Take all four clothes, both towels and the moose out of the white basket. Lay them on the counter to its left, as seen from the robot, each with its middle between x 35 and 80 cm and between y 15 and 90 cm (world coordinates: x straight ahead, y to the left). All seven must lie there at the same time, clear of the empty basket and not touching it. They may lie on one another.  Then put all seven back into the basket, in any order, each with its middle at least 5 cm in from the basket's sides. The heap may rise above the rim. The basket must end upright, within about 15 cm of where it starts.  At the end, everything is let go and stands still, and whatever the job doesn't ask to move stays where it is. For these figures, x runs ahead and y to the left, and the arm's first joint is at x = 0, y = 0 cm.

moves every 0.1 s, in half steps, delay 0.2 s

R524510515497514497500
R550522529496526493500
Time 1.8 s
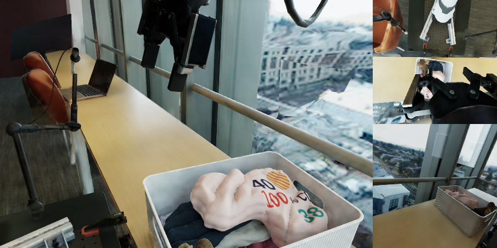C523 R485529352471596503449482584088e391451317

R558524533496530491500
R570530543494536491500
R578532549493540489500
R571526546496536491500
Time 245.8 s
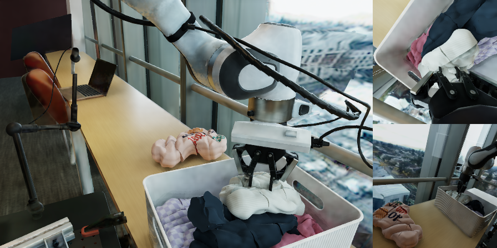C523 R537599382499600500405500532040e441475344

R495520495
R495518495
R495514495500502500528
R495510495500502500528
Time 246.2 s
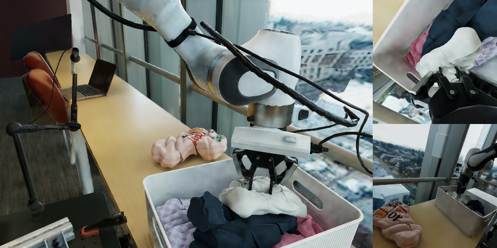C523 R537601382500600500405500532040e441476344

R495508495500502500528
R495506495500502500521
R495506495500502500511
R497504495
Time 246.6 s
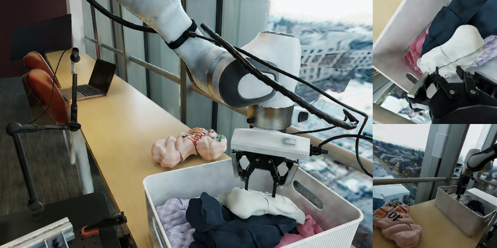C523 R537602382499600500405500532061e442477344

R497500497
R497500497
R497498497
R497498497
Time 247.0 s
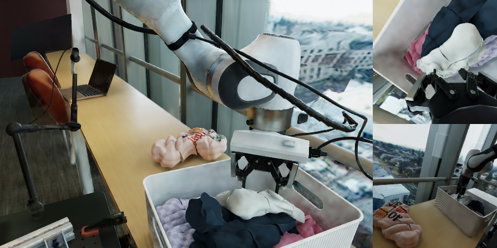C523 R537603382499600500406499533068e442477344

R498498499
R498496499
R498496500
R498496500
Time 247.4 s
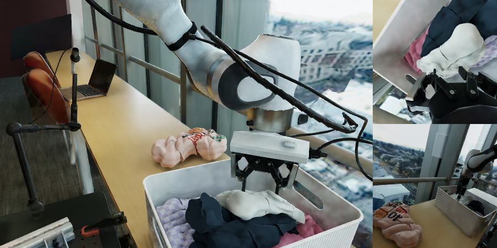C523 R537603381499600500406500533068e442477344

R498496500
R498496500
R498496500
R496496501
R496498501
R498498500
hold
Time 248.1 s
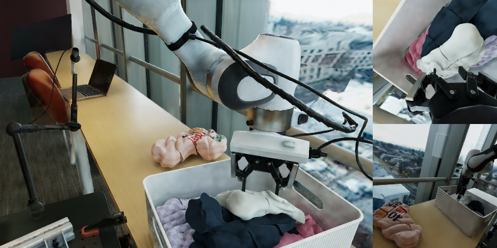C523 R537603381500600500406500533068e442477344

hold
R497450505500500500513
R495402512500500500513
R484370535500498500511
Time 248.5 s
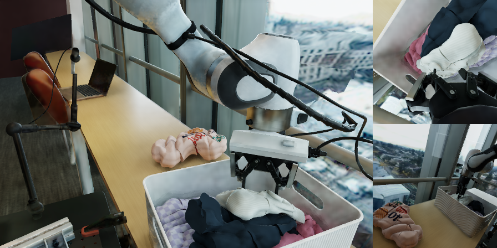C523 R537603381500600500406500533069e441476344

R473354558
R467384576500496500500
R465422585500494500500
R469456584500492498500
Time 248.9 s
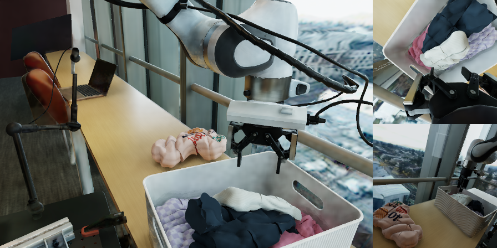C523 R535586387501600502406500533081e435470343

R471482583501490498500
R475494584501488498500
R478496586503486495500
R481496589502488493500
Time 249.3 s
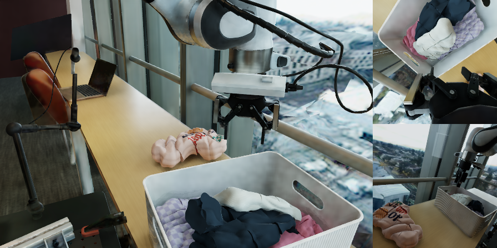C523 R529578400502600504405501530081e430467344

R483496593504490493500
R484496595502490493500
R486496596502490493500
R489498597502490491500
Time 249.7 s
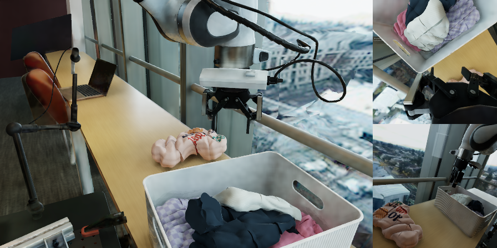C523 R522577413503600507403501524081e428467347

R491502599502492491500
R494506600502492491500
R494508602502492491500
R496508602502490491500
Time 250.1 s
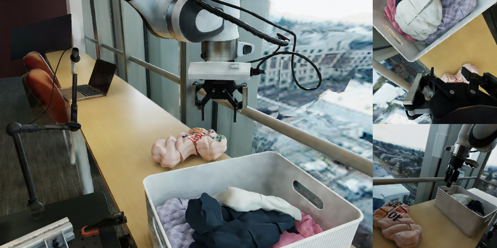C523 R516575426505599509402503520081e426468350

R496508602502490493500
R497508604502490493500
R497506604504492493500
R497508606504492491500
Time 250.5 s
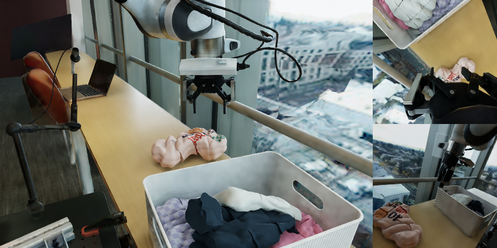C523 R511574440506599512401504516081e426469354

R495508606504492491500
R495508606502492491500
R494508609502492493500
R496508608502492493500
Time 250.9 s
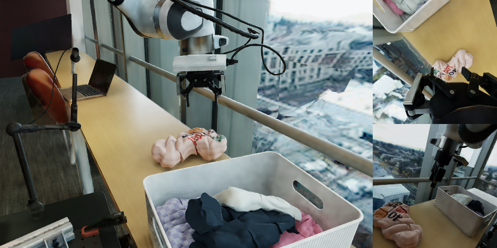C523 R506574454508599514401506512081e426472359

R495508606502492493500
R495510604502492493500
R493510605502492493500
R494510600502492493500
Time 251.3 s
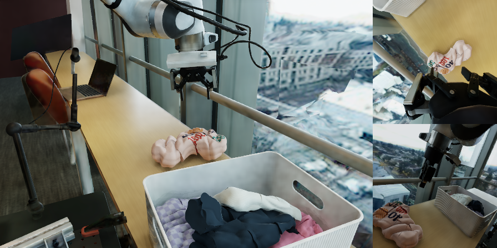C523 R501573468510598518401509508081e426476365

R502510576501494496500
R506510566499496496500
R507510556499496496500
R509510553
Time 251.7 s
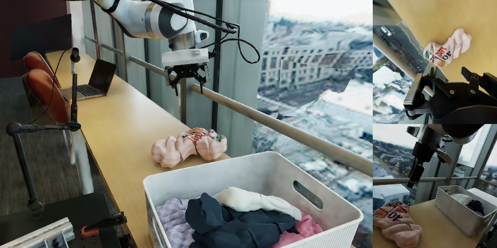C523 R497573481512597521401511505081e426481370

R507512548
R510512534
R511512530498498499500
R514512525
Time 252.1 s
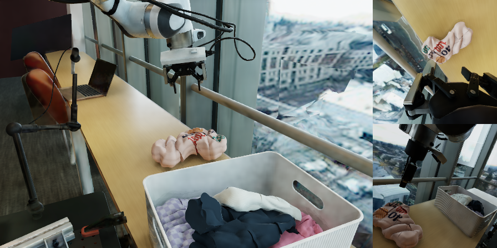C523 R495572488512597522401512503081e426485373

R512512524
R512512522495498497500
R510512524
R510512524
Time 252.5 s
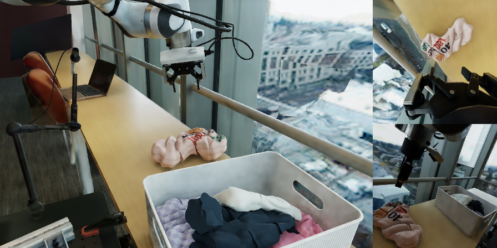C523 R495572491512597523401512502081e426487375

R511512520
R515514513
R518514506
R519514504
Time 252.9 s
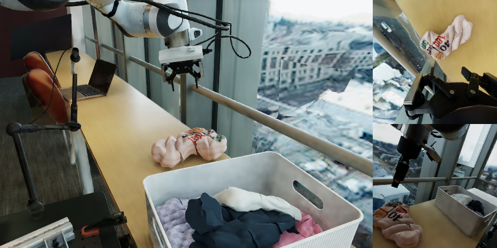C523 R493572494513597523401513501081e426489377

R519514502
R517510504
R514504505
R510498506
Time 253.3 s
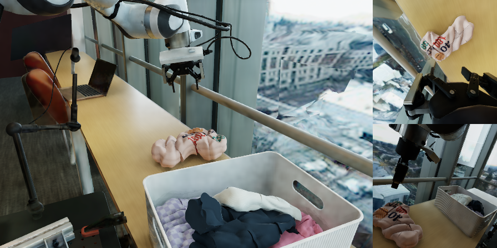C523 R494574494513597521401513501081e426491378

R505494503
R500492500
R498494499
R495498497
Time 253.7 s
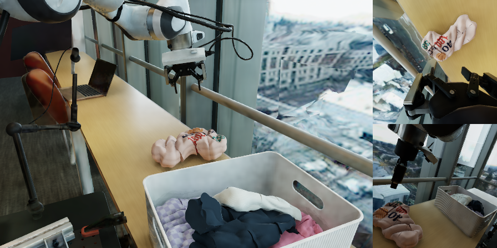C523 R496574495514597521401513502081e427493379

R495500497
R497500497
R497500495
R497500495
R497500497
R497500495
R497500497
R497500497
R499498496
R499498496
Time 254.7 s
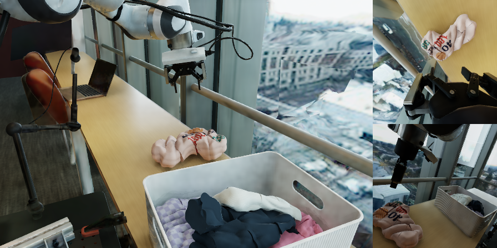C523 R496574495513597521401513502081e427493379

R500496498
hold
hold
hold
hold
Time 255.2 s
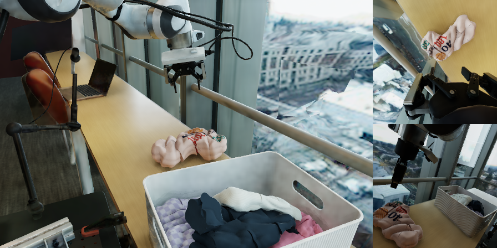C523 R495574495513597521401513502081e427493378

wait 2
R504530493498498500500
R506558484495498503500
R509584479493498504500
R514598480493498504500
